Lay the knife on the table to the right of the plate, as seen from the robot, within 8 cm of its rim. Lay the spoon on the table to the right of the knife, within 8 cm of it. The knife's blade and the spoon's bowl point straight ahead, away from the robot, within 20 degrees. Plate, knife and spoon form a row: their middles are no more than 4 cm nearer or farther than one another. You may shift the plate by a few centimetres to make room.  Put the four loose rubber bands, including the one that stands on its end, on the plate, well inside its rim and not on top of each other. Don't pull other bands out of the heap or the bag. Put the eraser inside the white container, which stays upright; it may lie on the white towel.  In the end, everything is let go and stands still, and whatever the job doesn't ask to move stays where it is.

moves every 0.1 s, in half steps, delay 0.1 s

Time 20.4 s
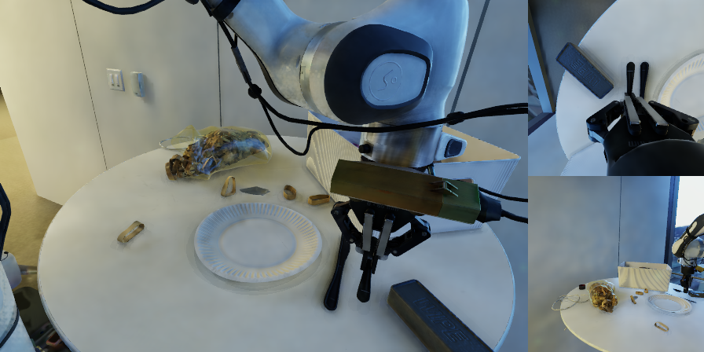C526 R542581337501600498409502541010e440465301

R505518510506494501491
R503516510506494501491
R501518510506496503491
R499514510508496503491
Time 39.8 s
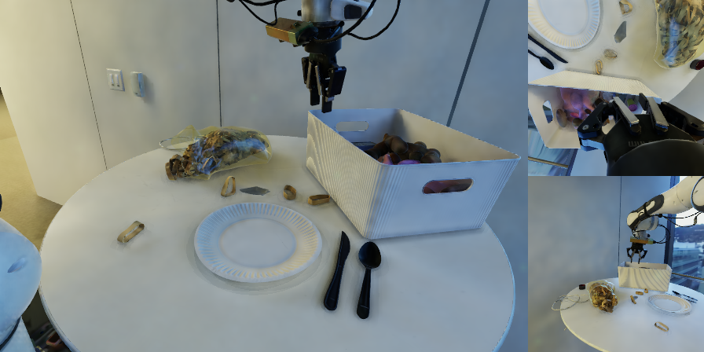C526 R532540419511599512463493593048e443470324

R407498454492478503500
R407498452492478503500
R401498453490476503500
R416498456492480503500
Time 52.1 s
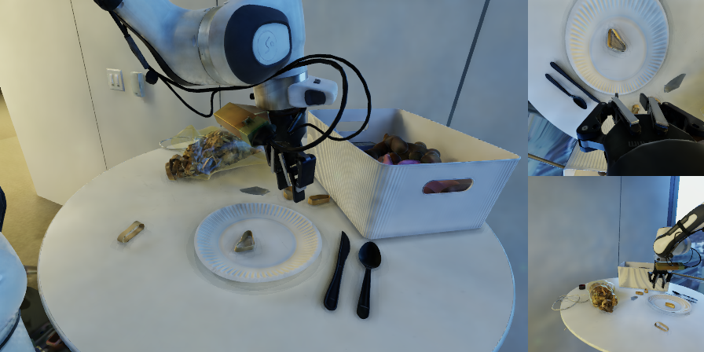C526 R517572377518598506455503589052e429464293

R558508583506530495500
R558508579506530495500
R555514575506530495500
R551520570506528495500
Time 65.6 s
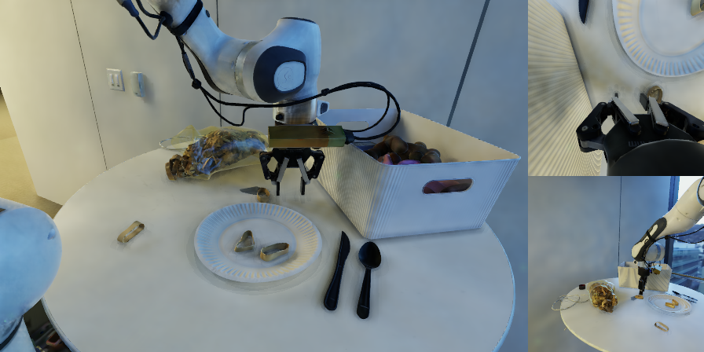C526 R518586401504600505400504495053e440469322

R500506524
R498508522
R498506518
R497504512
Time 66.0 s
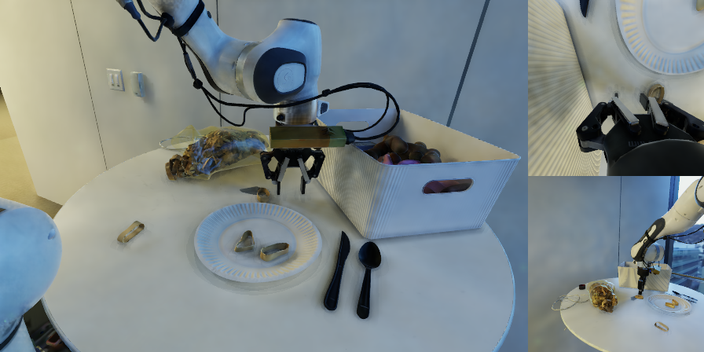C526 R519586402504600506400504494053e440469323

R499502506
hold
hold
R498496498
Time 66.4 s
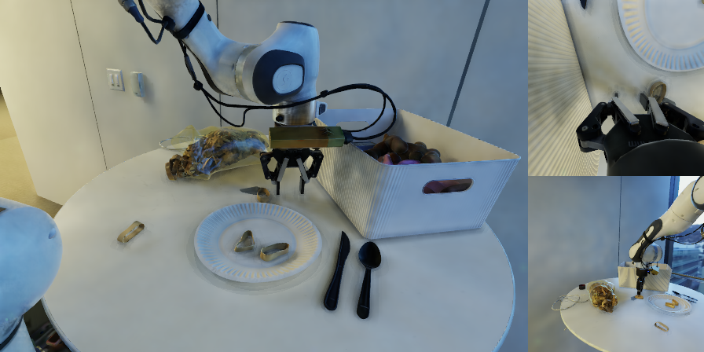C526 R518587404504600506400504493053e440470325

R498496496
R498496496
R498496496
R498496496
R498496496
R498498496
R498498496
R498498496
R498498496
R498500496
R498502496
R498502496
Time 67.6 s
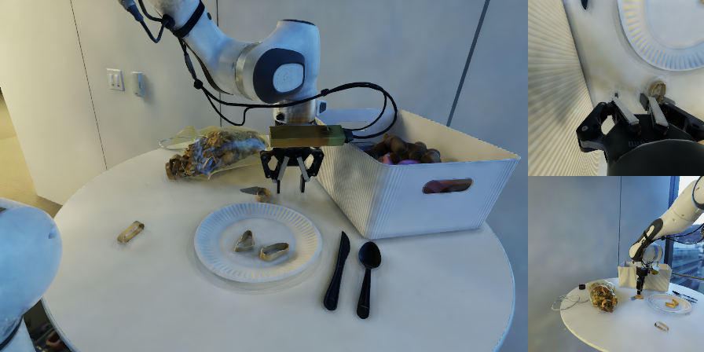C526 R518586404504600507400504493053e440469325

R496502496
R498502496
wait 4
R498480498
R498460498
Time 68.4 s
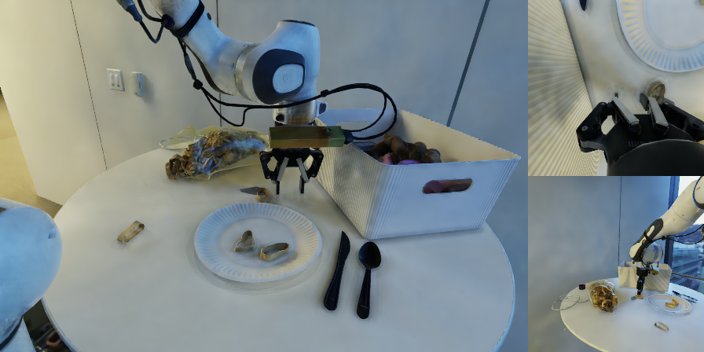C526 R518586404504600507400504493053e440469324

R487448493496498502500
R479442490494498503500
R463450487492498505500
R449462489492498503500
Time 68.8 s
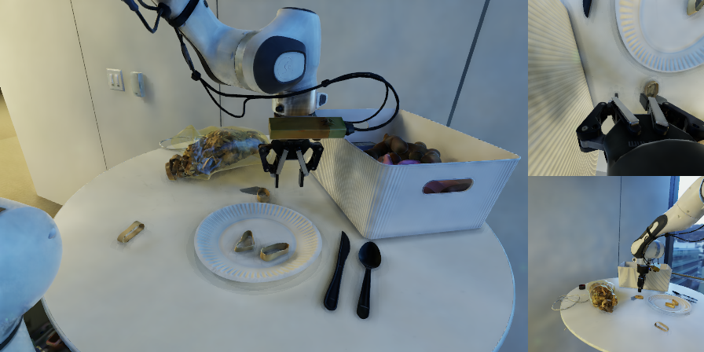C526 R517581403503600507400503491053e440468320

R439478488490498503500
R430494484490498503500
R432510484490496503500
R440520483492498503500
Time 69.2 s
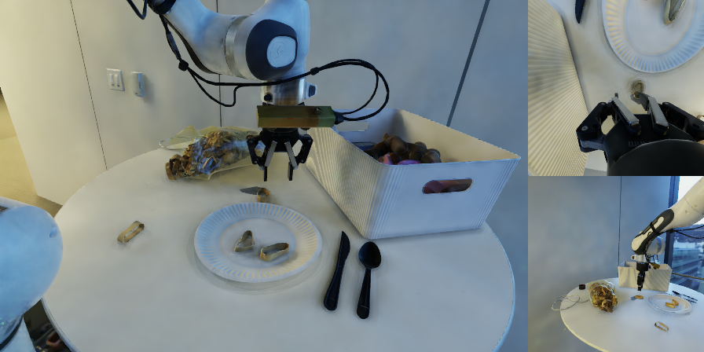C526 R509577401501600504401501489053e439466314

R457518486492498503500
R475522490494500501500
R487522495
R494524499
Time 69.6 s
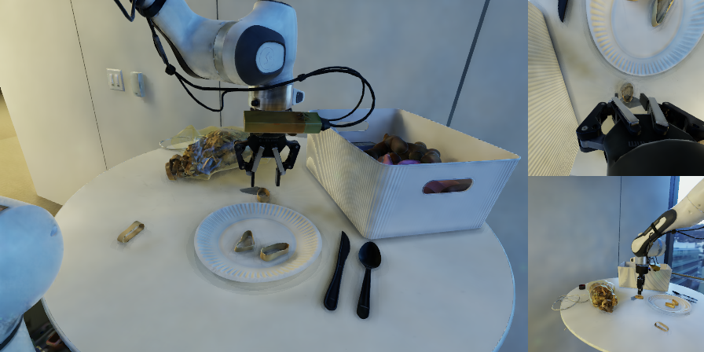C526 R503580400499600502401499487053e438466312

R498524502
R501526506
R503528508
R505528510
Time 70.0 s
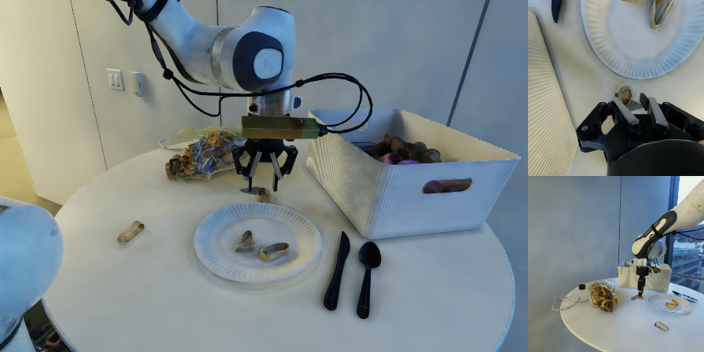C526 R502583398498600501401498487053e438466312

R505528512
R507522511
R507518513
R507514513
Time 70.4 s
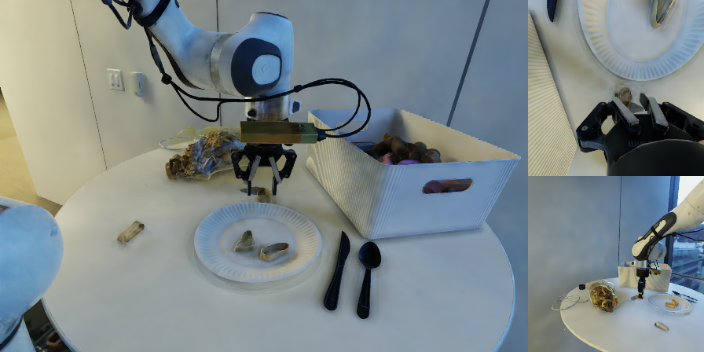C526 R502585398498600501401499487053e438466312

R507512513
R507512513
R507512513
R505512512
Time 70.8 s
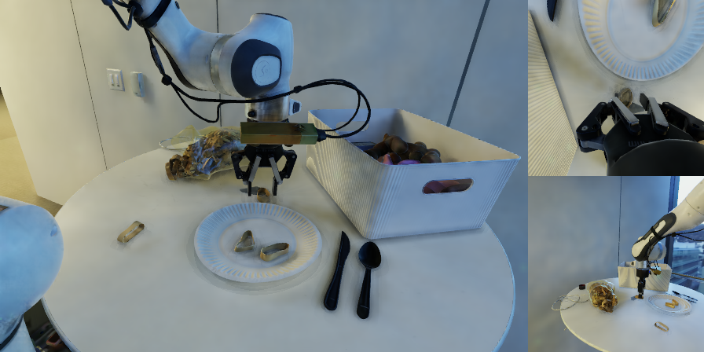C526 R502585398499600501401499487053e438466313

R503508510
R503504508
R503498506
R504494504
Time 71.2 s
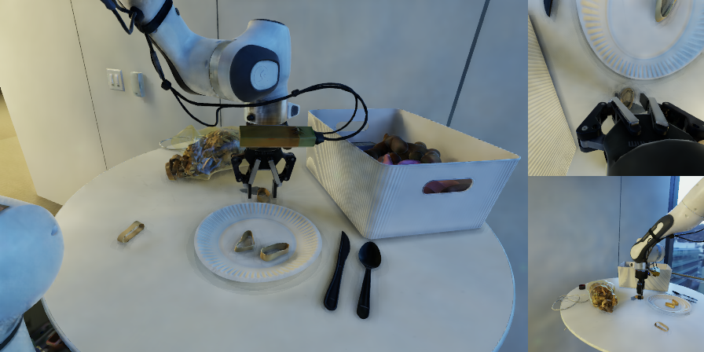C526 R502587399500600501401500487053e438466315

R504494502
R502496500
hold
hold
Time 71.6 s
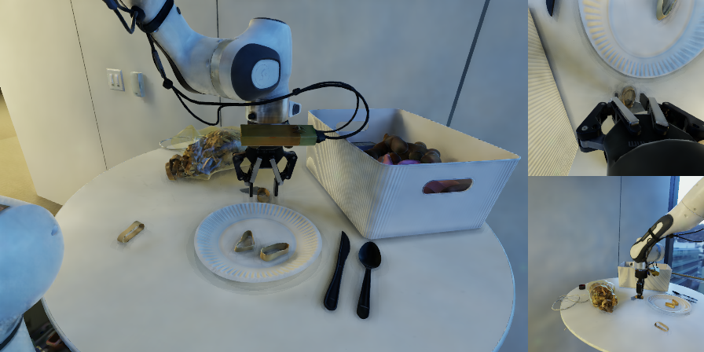C526 R503586400500600501401500488053e438467315

hold
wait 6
R498500498498500502460
R500498498498500502460
R500498500498498500460
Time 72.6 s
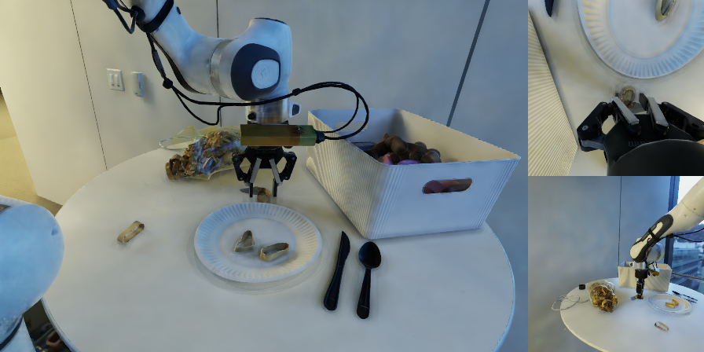C526 R502587399500600501401500488050e438467315

R502498502500498500460
R502498502500498500469
R502498500500498500472
R502492500500498500472
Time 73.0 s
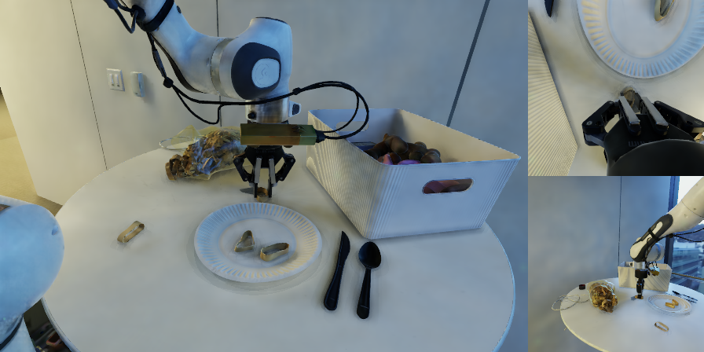C526 R502586399499600500401499488028e438467315

R502486500500498500472
R502466498500502500490
R502450496
R502438484500510498490
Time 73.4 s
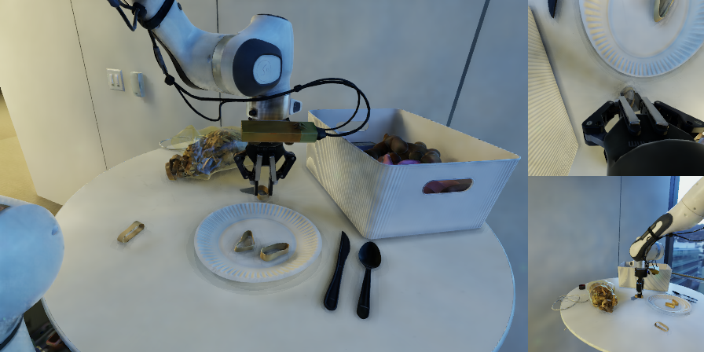C526 R503585400499600500401499488028e438466315

R501432472502516498490
R505438443502524498490
R508444419502530498490
R510460397502534498490
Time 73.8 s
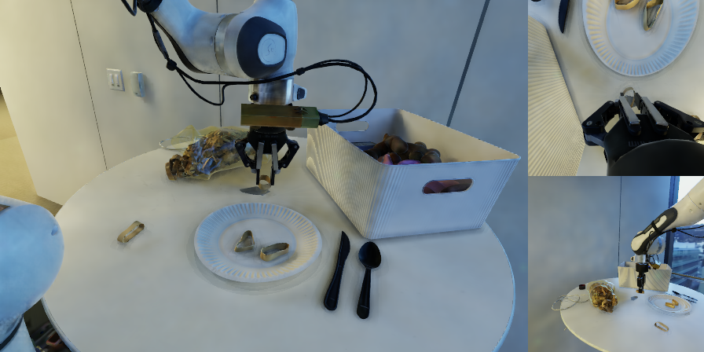C526 R504577397499600499400499496028e438466310

R508474387502534498490
R501486383504534498490
R495492404504528498490
R493500406504528498490
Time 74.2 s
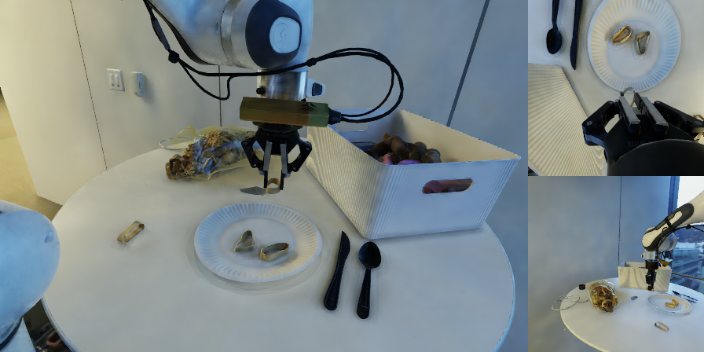C526 R508573384498600498401499513028e438465299

R493506408504528498490
R491508428504520496490
R492516436504518496490
R493522444504518496490
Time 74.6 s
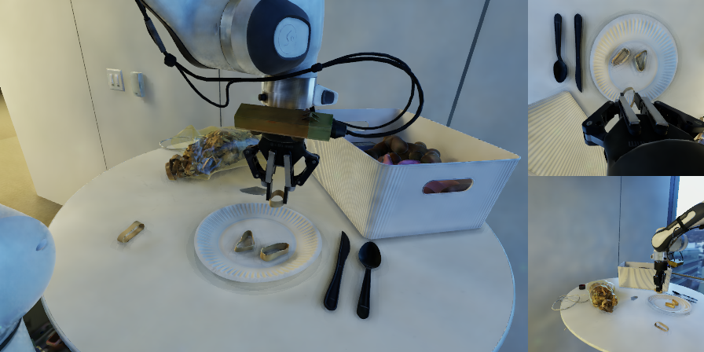C526 R509574372497600499403498525028e436465290

R492520459503514494490
R495528470503512494490
R497532484505510491490
R497536490505510491490
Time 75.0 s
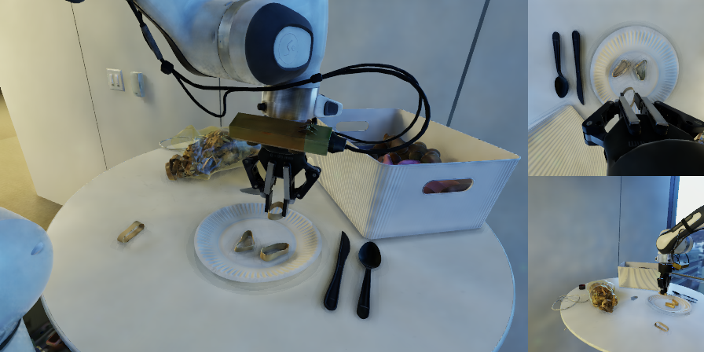C526 R508576367496600498405497531028e435466287

R499534492505508491490
R501532492505506491490
R503530494503504492490
R504530496503502492490
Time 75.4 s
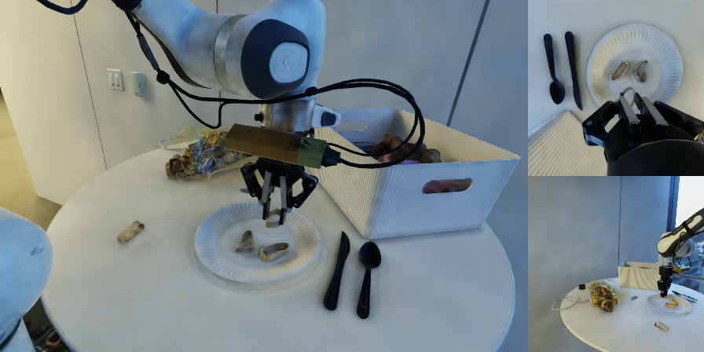C526 R507580366496600499406497535028e436466287

R506530497503502492490
R506528497503502492490
R504522498503500492490
R504516498503500494490
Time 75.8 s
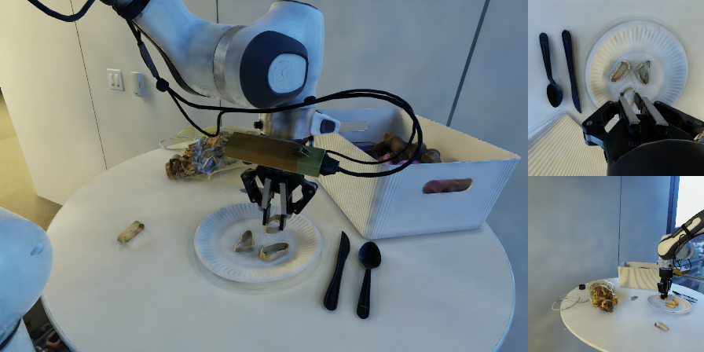C526 R508583366497600499407497535028e436466288

R502512498503500494490
R502510500503500494490
R502510500503500494490
R502510500503500494490
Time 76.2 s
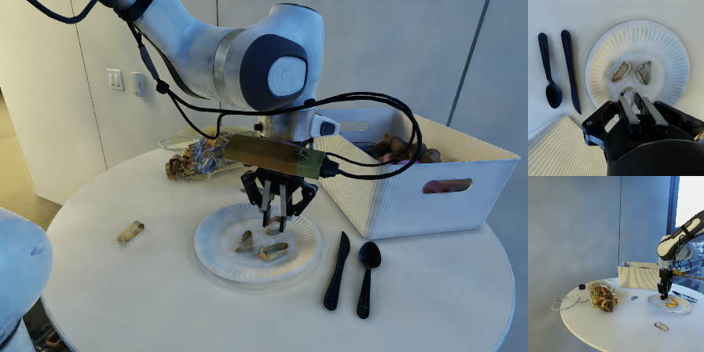C526 R508584365497600499407497535028e436466289

R502508498503500494490
R502506496
hold
R498496498
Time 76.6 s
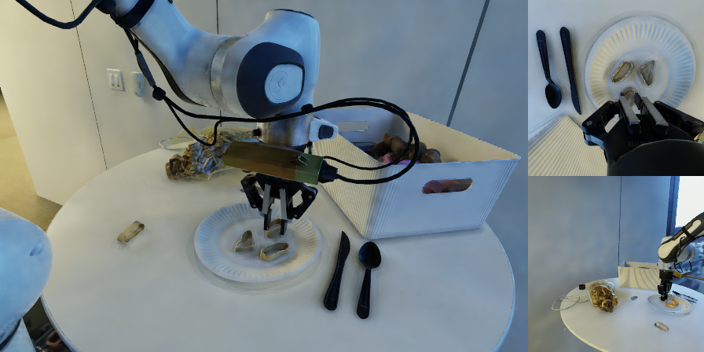C526 R508585365499600500406499535028e436466288

R496494500
R496492502
R496494502
R498496500
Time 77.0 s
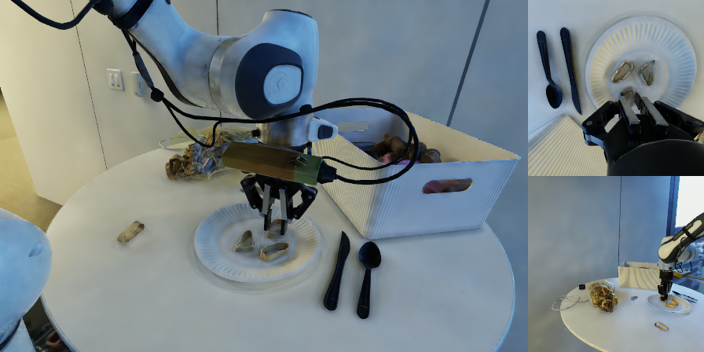C526 R508585365500600501407500535028e436466288

hold
hold
hold
hold
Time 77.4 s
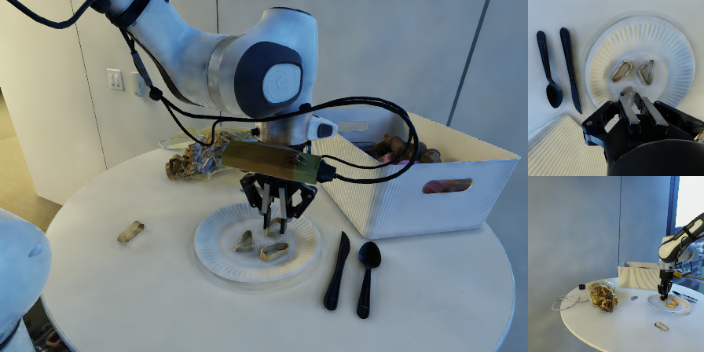C526 R508585365500600501407500536028e436466287

hold
R500500500498500500514
R500500500498500500512
R498470498498500500512
R496440498498500500506
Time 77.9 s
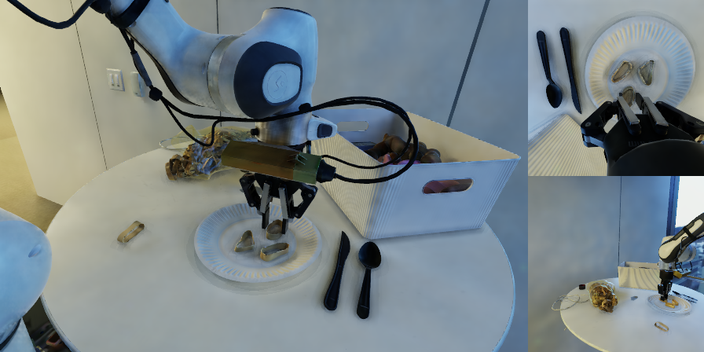C526 R508585366500600501406500535034e436466287

R484428498
R474422498
R449436495498500502500
R429448493
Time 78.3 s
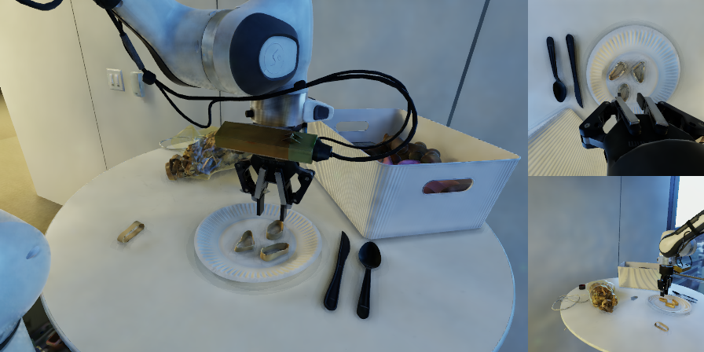C526 R506578366501600501406500535040e433466283

R413466490496500502500
R400482487
R394492486496498502500
R414496486
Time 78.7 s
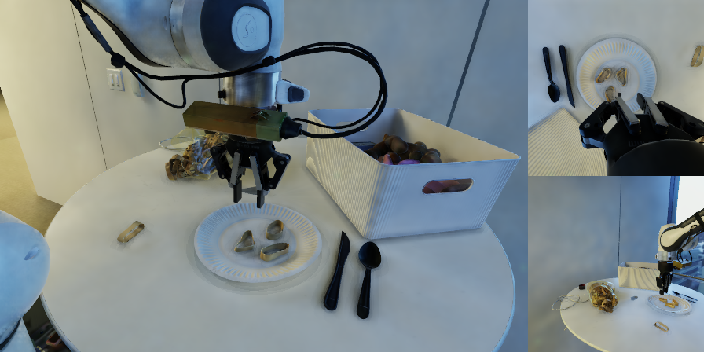C526 R494571366500600499406501535040e429468274

R414498486
R412498486
R402498487498500504500
R415498488
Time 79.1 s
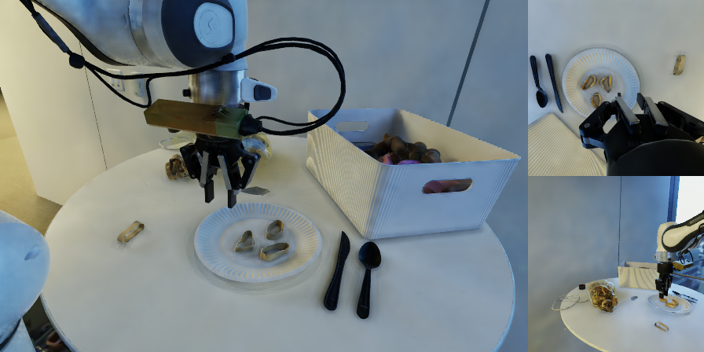C526 R483571365500600498406501534040e425471268

R409498490
R401498493499500508500
R387498496499498508500
R400496499499498508500
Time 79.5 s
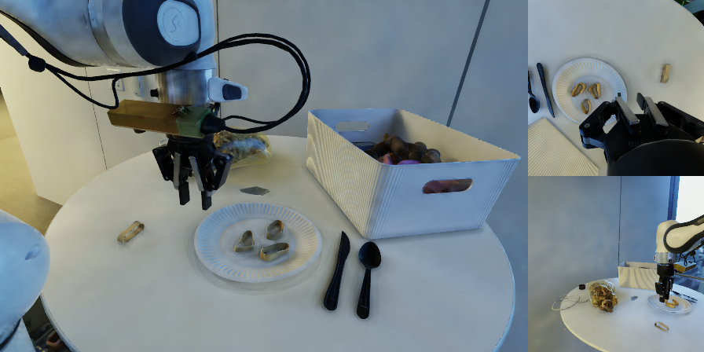C526 R471571363502600496406503534040e422474261

R398498500501498508500
R395500496501500510500
R387502494499500510500
R401502495499498510500
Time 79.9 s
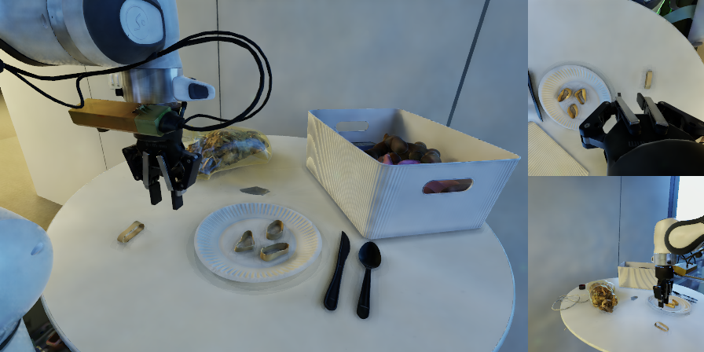C526 R458572363502600495406503534040e421477256

R413512496499498508500
R421520495499498508500
R437536494499500510500
R451542496501500510500
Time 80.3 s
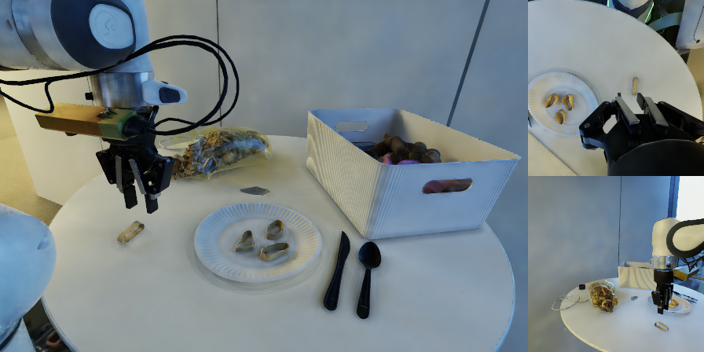C526 R448574361502600494406504534040e421479252

R464544501503500510500
R471540507503500510500
R473532509503500508500
R477528510503500508500
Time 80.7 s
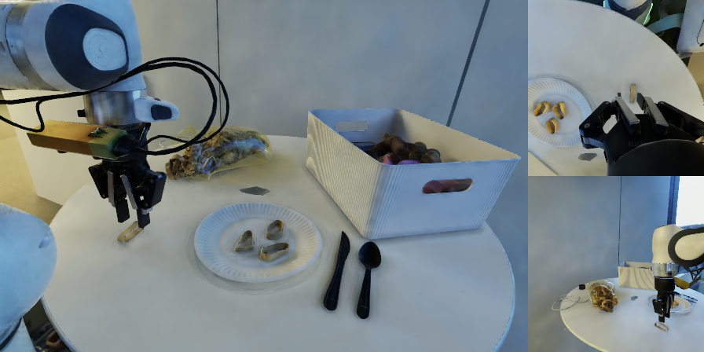C526 R445579360501600493406504533040e421479252

R479524512503500508500
R481524514503500508500
R483524514503500508500
R485524513501500508500
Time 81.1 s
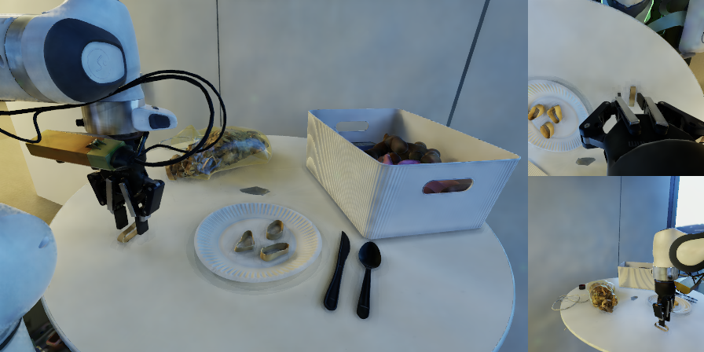C526 R444583359501600493406503533040e421479252

R485520511501500508500
R487516513501500508500
R487510513501500508500
R489508513501500508500
